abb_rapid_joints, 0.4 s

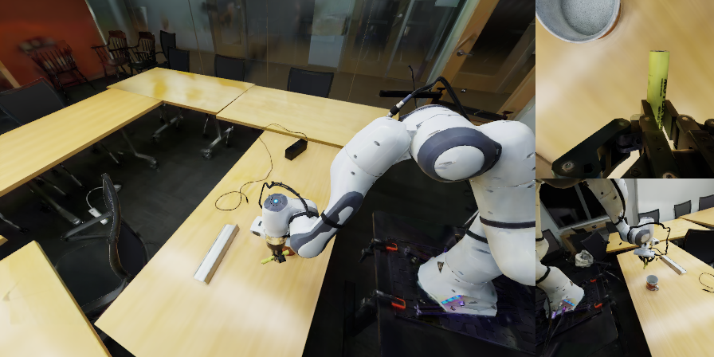R joints -11 39 14 -116 -18 152 -23, 586 42 143, -1 0 -100, -61 79 0, 15. Camera 494 433 978, 21 -68 -70, -96 -28 -1
MoveAbsJ [-10.8,39.0,13.8,-115.9,-18.3,151.7,-23.4], vmax, fine, tool0;
g_MoveTo 14.9;

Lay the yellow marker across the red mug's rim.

MoveAbsJ [-14.9,35.2,11.9,-121.2,-15.3,154.1,-20.9], vmax, fine, tool0;
g_MoveTo 0.0;
